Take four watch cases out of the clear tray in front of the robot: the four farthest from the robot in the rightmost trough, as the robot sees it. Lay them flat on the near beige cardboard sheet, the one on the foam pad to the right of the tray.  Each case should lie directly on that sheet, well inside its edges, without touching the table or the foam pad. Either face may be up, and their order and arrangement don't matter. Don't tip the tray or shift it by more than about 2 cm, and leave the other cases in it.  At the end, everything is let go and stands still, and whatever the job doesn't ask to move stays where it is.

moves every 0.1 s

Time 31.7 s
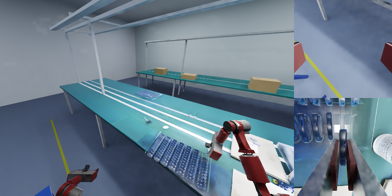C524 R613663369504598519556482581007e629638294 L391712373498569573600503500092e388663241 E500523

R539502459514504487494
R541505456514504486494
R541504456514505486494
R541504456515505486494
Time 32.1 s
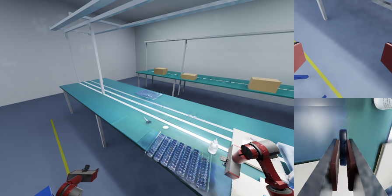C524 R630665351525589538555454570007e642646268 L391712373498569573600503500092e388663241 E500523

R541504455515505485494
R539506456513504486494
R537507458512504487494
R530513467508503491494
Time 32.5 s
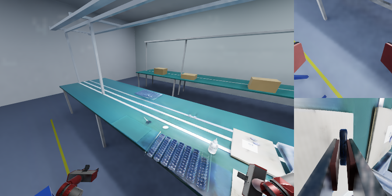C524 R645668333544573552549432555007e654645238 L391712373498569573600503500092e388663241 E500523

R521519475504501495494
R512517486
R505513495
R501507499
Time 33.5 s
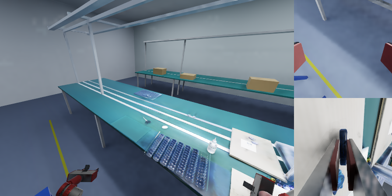C524 R650674329547570554547429552011e657642226 L391712373498569573600503500092e388663241 E500523

R499499499500500500512
R499497498500500500512
R498496497500500500507
R496493495500500500509
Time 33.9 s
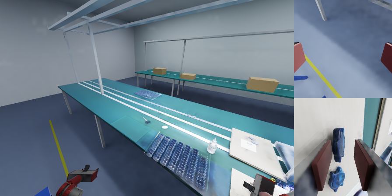C524 R649673328547570554546429553029e657643227 L391712373498569573600503500092e388663241 E500523

R494491494500500500507
R483479510498499502480
R472466526497499503478
R464473539493498508493
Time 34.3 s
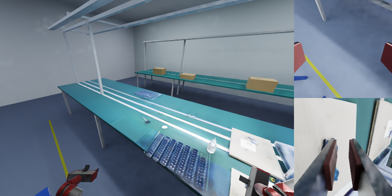C524 R641665333544575550548434557014e651646241 L391712373498569573600503500092e388663241 E500523

R460489541488496513500
R459495542486495515500
R460496540486495515500
R461496540486495515500
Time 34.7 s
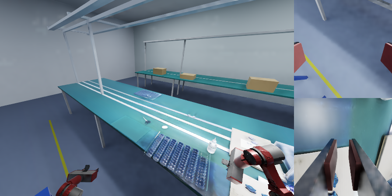C524 R625663349523591535556458572013e638647272 L391712373498569573600503500092e388663241 E500523

R461497539485495515500
R460497539485496514500
R460497539485496514500
R467506532489496512500
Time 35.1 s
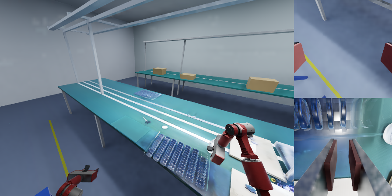C524 R610663366501599516557486581013e626639295 L391712373498569573600503500092e388663241 E500523

R475515525492497509500
R487517512495498504500
R496514504
R499508501
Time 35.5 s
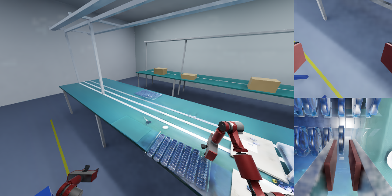C524 R605669371495599510555494583013e622637299 L391712373498569573600503500092e388663241 E500523

R500502500
hold
hold
R499503500
R499507499
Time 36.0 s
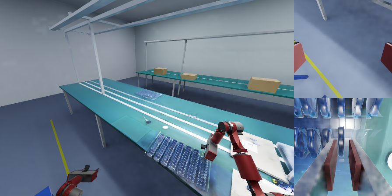C524 R605670371495599510555494583013e622638299 L391712373498569573600503500092e388663241 E500523

R499508499
R499508500
R499507500
R500507500
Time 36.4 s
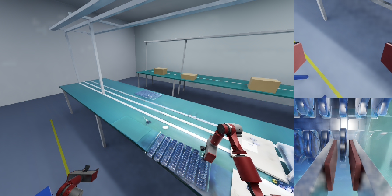C524 R604673371495599510555494583013e622639297 L391712373498569573600503500092e388663241 E500523

R500505501
R500503500
R500501500500500500487
R500501500500500500487
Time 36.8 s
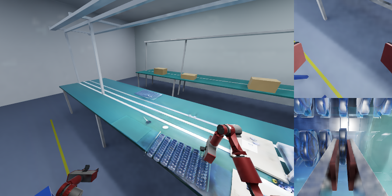C524 R604674371495599510555494583008e622639297 L391712373498569573600503500092e388663241 E500523

R500500500500500500493
R500500500500500500493
R500500500500500500493
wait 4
R500493500
R500488500
R500480500
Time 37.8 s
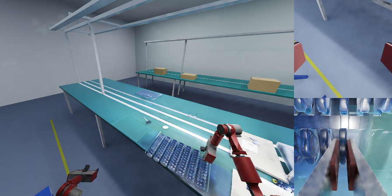C524 R604673370496600509555495583007e622639297 L391712373498569573600503500092e388663241 E500523

R499474499
R511477484504501496493
R524484469508503493493
R533494457511504490494
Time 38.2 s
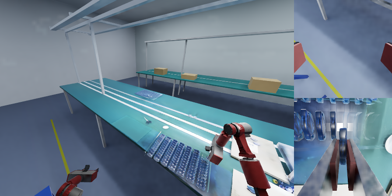C524 R610664362503598518556484581007e627641292 L391712373498569573600503500092e388663241 E500523

R537501452512504489494
R539504450511504488494
R539503450511504488494
R539503450512503488494
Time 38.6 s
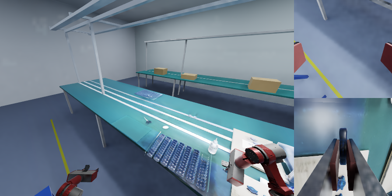C524 R625665341521592534556460573007e640648266 L391712373498569573600503500092e388663241 E500523

R539503449512503488494
R538503449512504489494
R538503449511504489494
R537504451510504489494
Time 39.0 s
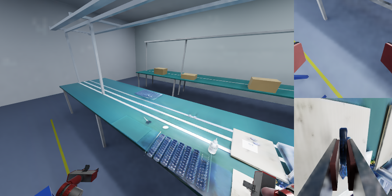C524 R641666321537580548552440561007e653644231 L391712373498569573600503500092e388663241 E500523

R535506452510503489494
R528512461507502492494
R520518470503501495494
R511517484
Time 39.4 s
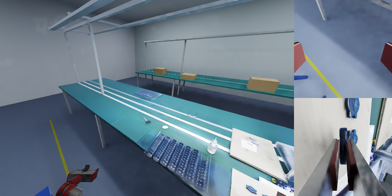C524 R651671307546571553547429553007e660632204 L391712373498569573600503500092e388663241 E500523

R505515493
R501507498
hold
hold
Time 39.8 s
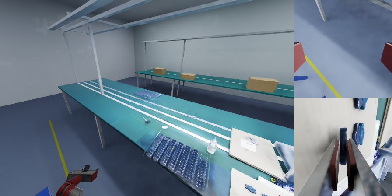C524 R652673306547570554547429552007e661630201 L391712373498569573600503500092e388663241 E500523

hold
R500501501
R500502500
R500501499500500500514
R499499499500500500512
R498497498500500500512
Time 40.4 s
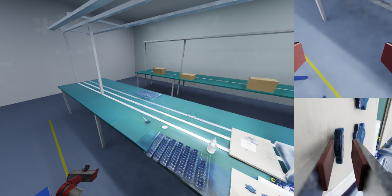C524 R652674306547570554547429552022e661630201 L391712373498569573600503500092e388663241 E500523

R498495497500500500507
R496493495500500500509
R494491494500500500507
R484480513499499501480
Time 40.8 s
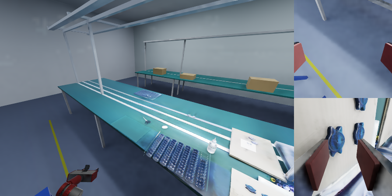C524 R649671304547571553546430554026e659632205 L391712373498569573600503500092e388663241 E500523

R474469531498499502478
R467476544495499506492
R463488548492497510500
R461494550490496513500
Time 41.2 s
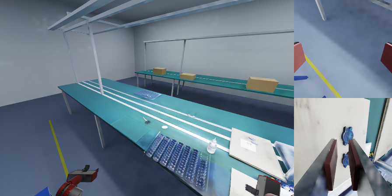C524 R637664321538580546551440562013e648648236 L391712373498569573600503500092e388663241 E500523

R462496549488496513500
R461496549487496513500
R461496549488496513500
R461497548488496513500
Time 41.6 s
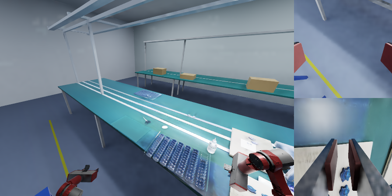C524 R621663341519593531557464574013e635649270 L391712373498569573600503500092e388663241 E500523

R461497547487496512500
R461497548487496512500
R461497548488496513500
R470506537491497510500
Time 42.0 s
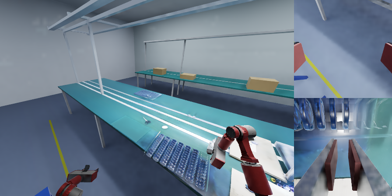C524 R606663361500599514557488582013e623642292 L391712373498569573600503500092e388663241 E500523

R478516527493498507500
R489517514496499503500
R496513504
R499507500
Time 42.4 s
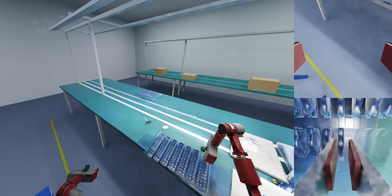C524 R602669366495599510556494583013e619640296 L391712373498569573600503500092e388663241 E500523

hold
hold
hold
R499502499
R499506498
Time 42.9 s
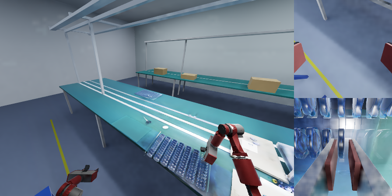C524 R601670366495599510556494583013e619641296 L391712373498569573600503500092e388663241 E500523

R499508499
R499507500
R499506500
R500507500
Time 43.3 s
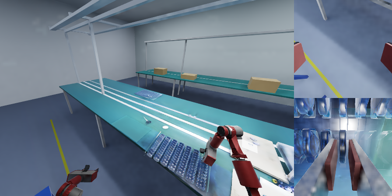C524 R601673366495599510556494583013e619642295 L391712373498569573600503500092e388663241 E500523

R500506500
R500504500
R500501500500500500487
R500500500500500500488
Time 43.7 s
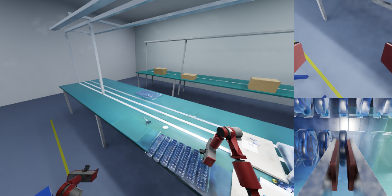C524 R601674366495599510556494583007e619642294 L391712373498569573600503500092e388663241 E500523

R500500500500500500494
R500499500501500500494
R500499500500500500494
hold
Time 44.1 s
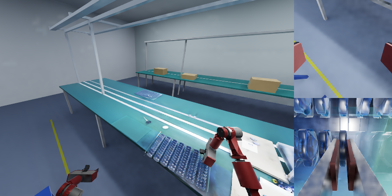C524 R601675366495599510556494583007e619642294 L391712373498569573600503500092e388663241 E500523

hold
hold
hold
R500494500
R500489500
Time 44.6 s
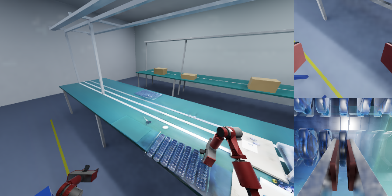C524 R601674365496599509556495583007e619642294 L391712373498569573600503500092e388663241 E500523

R499481500
R499475499
R510477487505501496494
R522482474510502492494
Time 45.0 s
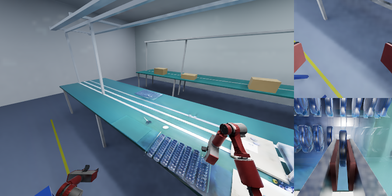C524 R603665362500599515555488582007e621642293 L391712373498569573600503500092e388663241 E500523

R531494463512504488494
R535502458514505486494
R537505455514505486494
R537505454514504486494
